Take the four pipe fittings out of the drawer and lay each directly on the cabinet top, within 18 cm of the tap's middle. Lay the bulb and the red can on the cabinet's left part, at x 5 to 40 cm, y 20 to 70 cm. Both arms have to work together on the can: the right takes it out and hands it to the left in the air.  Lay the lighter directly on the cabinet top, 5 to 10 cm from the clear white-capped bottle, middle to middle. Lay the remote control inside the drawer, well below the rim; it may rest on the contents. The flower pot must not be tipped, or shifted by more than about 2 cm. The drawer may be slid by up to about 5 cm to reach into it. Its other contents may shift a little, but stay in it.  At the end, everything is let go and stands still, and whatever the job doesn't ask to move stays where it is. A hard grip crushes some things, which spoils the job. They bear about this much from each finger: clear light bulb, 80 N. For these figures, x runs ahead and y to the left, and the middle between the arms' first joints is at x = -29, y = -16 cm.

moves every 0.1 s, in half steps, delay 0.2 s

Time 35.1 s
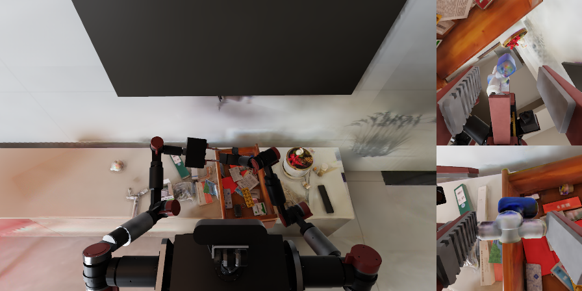C555 R507753407468577555594534507051e565746331 L499753410596528503512446583045e435740339

Re485500490 L520506498
L524506499
L528508501
L528508501
L527508500
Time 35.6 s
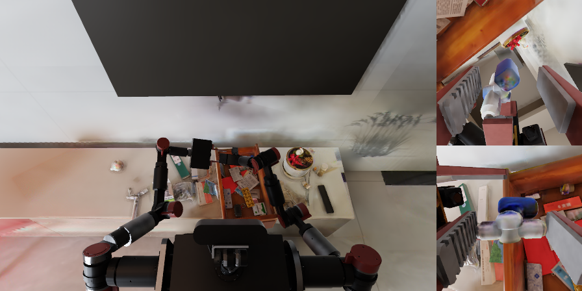C555 R507753407468577555594534507051e564746330 L505755410596528503512446583045e438740338

L518504499
Re486500491 L508502500
Re488500492
L500500500500500500493
L500500500500500500493
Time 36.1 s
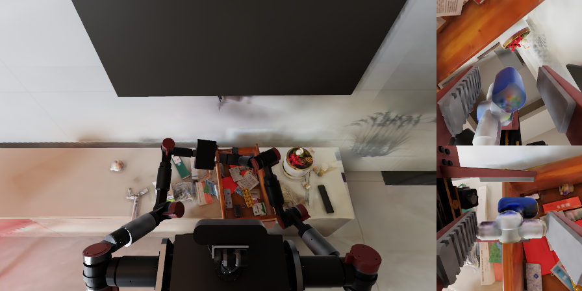C555 R507753407468577555594534507051e563746329 L510756410596528503513446584045e439739338

L500500500500500500486
L500500500500500500486
L500500500500500500486
L500500500500500500486
L500500500500500500486
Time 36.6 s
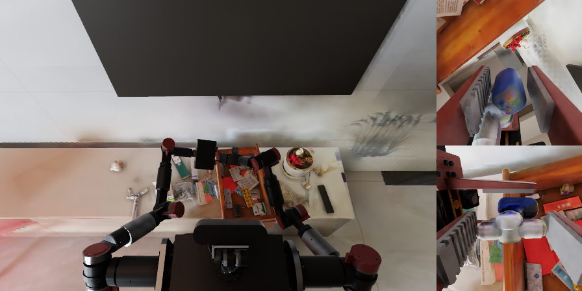C555 R507752407468577555594534507051e562746328 L510756410596528503513446584027e439739338

L500500500499500501487
L500500500499500501488
L500500500500500500493
L500500500500500500493
R500500500500500500514 L500500500500500500493
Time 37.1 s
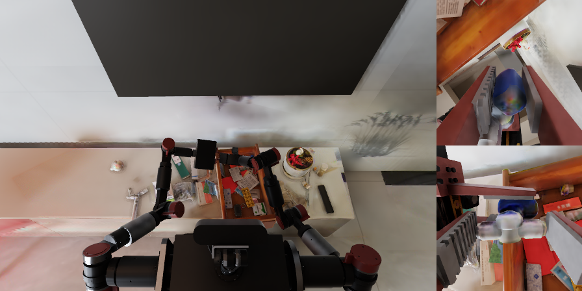C555 R507752407468577555594534507051e562746328 L509756410596528503513446583020e439739338

R500500500500500500514
R500500500500500500508
hold
hold
hold
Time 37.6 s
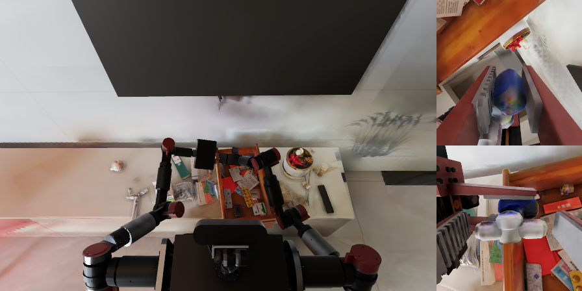C555 R507752407468577555594534507064e562746328 L509756410596528503513446583020e439739338

R503490497 L500496500
R505482493 L500492500
R505480493 L500492500
R503482494 L500492500
R503486494 L500494500
R503482494e482492495 L497490500
R505476493e480490496 L494486500e490504504
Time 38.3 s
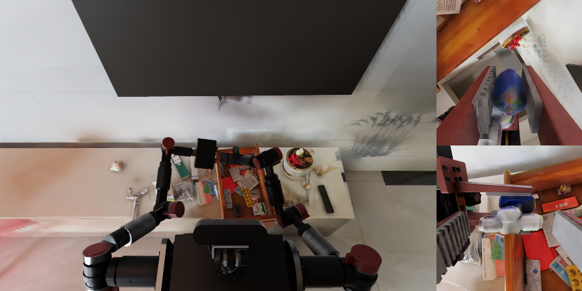C555 R508749405468577555594534507064e561744329 L510755410596528503513447584020e439739338

R503474489 L494484500e490504504
R503480494 L497490500
R503480497500500500493 L493486501
R503476494500500500493 L489480500
R502484496500500500486e487490498 L492486500
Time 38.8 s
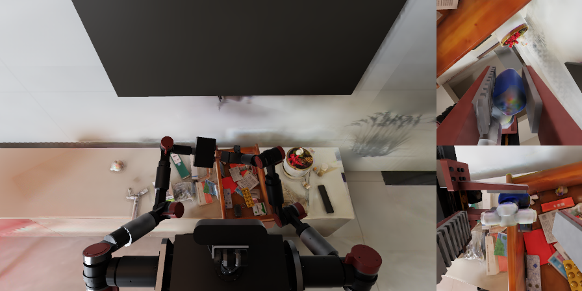C555 R509743403468577555594535507063e559742329 L509751410596528503513447584020e439739338

R500494500500500500486e489496494 L497496500
R500498500500500500489
R500500500500500500494
hold
hold
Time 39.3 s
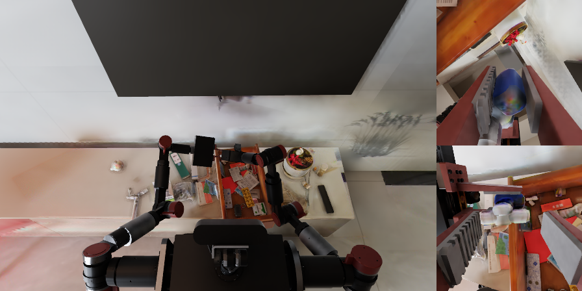C555 R509740403468577555594535507046e557740330 L508749410596528503513446583020e438739339

hold
L476522509497498506490e487502504
L407574529488488517490e457510510
L316630545476476530490e420520514
L235664544466466540490e386522516
L178666520459460544490e364518512
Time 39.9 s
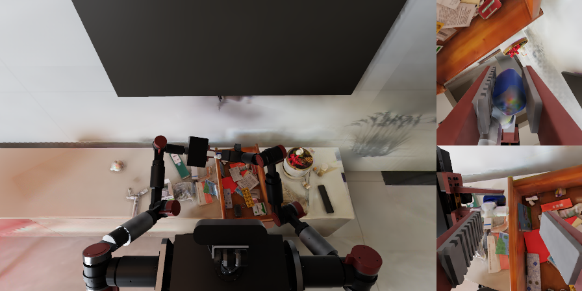C555 R509740403468577555594535507044e557740330 L494759414593537507512453587020e432740340

L303590502475476526490e418508505
L298572482475474523490e418502500
L220584454464462528490e384498493
L306552464475474520490e420498493
L343530457480478513490e432494492
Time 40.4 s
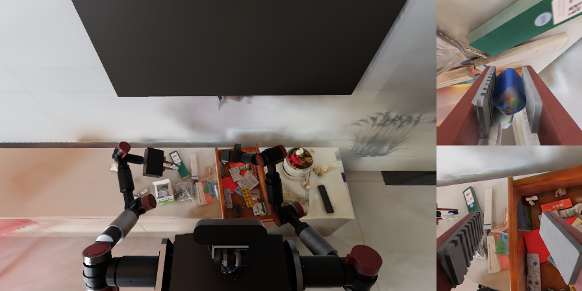C555 R509740403468577555594535507044e557740330 L427791415574566516494483598020e406743342

L327528440475474515490e425492487
L362516451483480513490e442492488
L450504481493492504490e477496496
L492502497
hold
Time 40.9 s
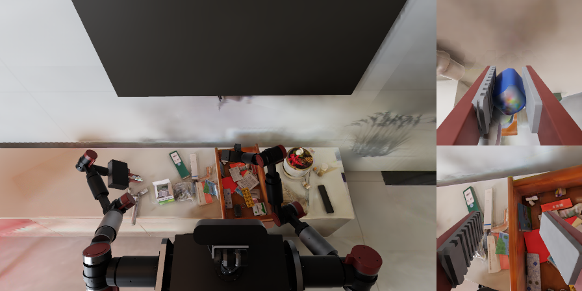C555 R509740403468577555594535507044e557740330 L387799403561578516475500597020e388742339

hold
hold
L500510500503502500490
L500524500
L500520500
L500514500
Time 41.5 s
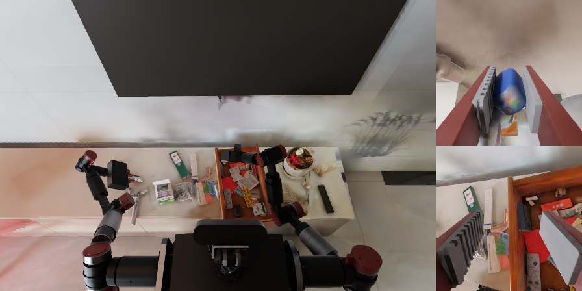C555 R509740403468577555594535507044e557740330 L387800403562577516475499597020e387742339

L500514500
L500508500500500500520
L500502500500500500520
L500500500500500500513
hold
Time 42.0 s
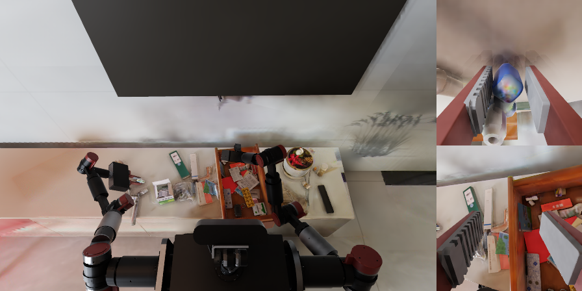C555 R509740403468577555594535507044e557740330 L387803403562577516475499597031e386742338

hold
hold
hold
L500488500
L500476500
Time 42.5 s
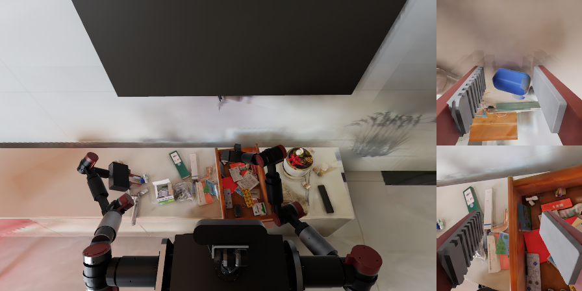C555 R509740403468577555594535507044e557740330 L387803403562577516475499597038e386742339

L500472500
L500472500
L500472500
L501482501
L501482501
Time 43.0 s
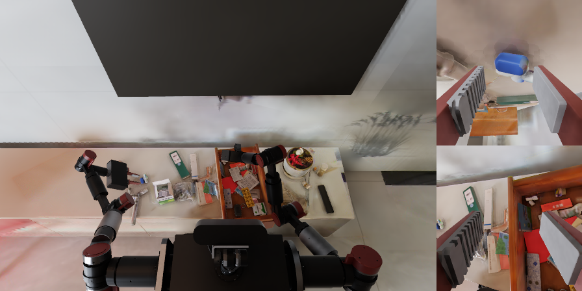C555 R509740403468577555594535507044e557740330 L387797403561577516476499597038e387742339

L500476500
L500472500
L500472500
L500476500
L500478500500500500506
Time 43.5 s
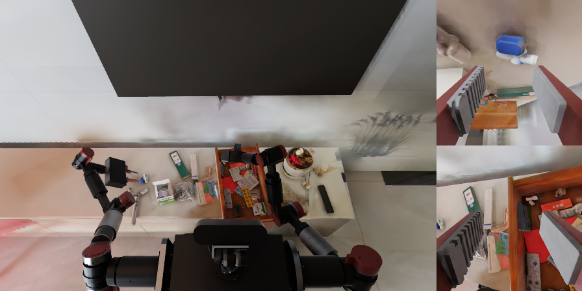C555 R509740403468577555594535507044e557740330 L387791403561577516476499597038e388741340

L500478500500500500506
L500486500
hold
hold
hold
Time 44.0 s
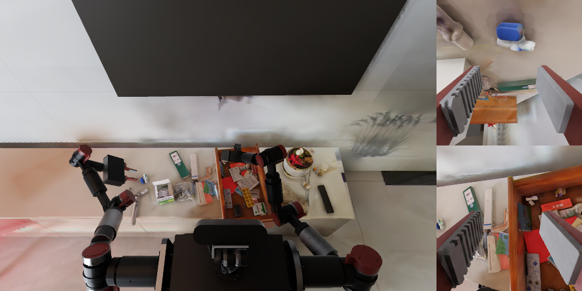C555 R509740403468577555594535507044e557741330 L387787403561577516476499597044e388739341

R503510509502500496500e503504500
R506536530503502492500e514512501
R511572556506502486500e528524501
R523608572509502478500e543532499
R535636576509502475500e550538498
R547648571509500475500e553538495
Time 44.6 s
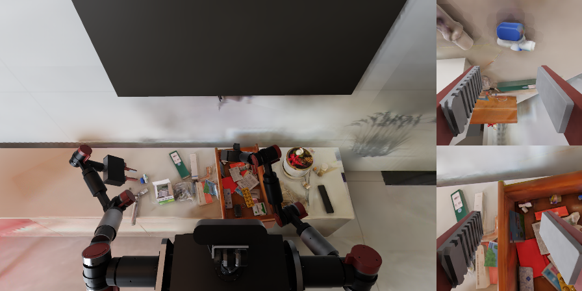C555 R510751411474577558596527507044e561744330 L387787403561577516476499597044e388739341

R560656562508500473500e554536494
R565644546505498476500e548530493
R557616532502498482500e537522493
R536570516500500489500e521512497
R515526505e509504497
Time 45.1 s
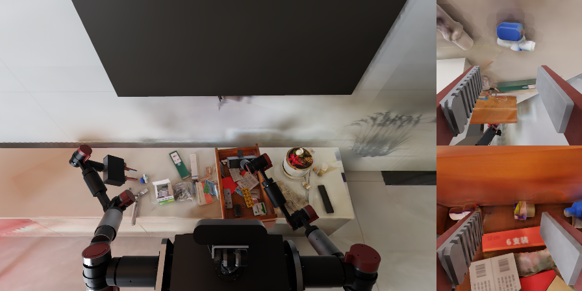C555 R524788427491577564600504509044e573752328 L387787403561577516476499597044e388739341

R504504502
hold
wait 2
R497502511
R492506521
R492504515
